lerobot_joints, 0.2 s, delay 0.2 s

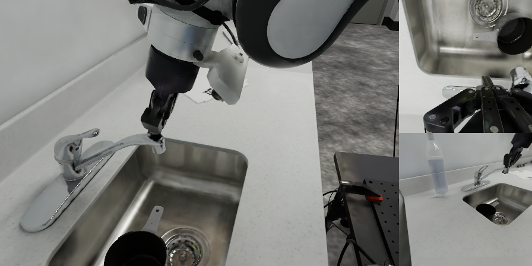R joints 0 7 8 -126 -9 152 15, 619 82 122, 31 -1 -95, -1 100 -1, 0. Camera 452 448 406, 18 -80 -58, -97 -23 0
{"j1.pos": 0.2, "j2.pos": 7.2, "j3.pos": 7.7, "j4.pos": -126.2, "j5.pos": -9.0, "j6.pos": 152.1, "j7.pos": 14.6, "grip.pos": 0}

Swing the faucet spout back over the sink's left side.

{"j1.pos": 6.3, "j2.pos": 11.7, "j3.pos": 9.1, "j4.pos": -119.2, "j5.pos": -15.1, "j6.pos": 150.5, "j7.pos": 26.8, "grip.pos": 0}
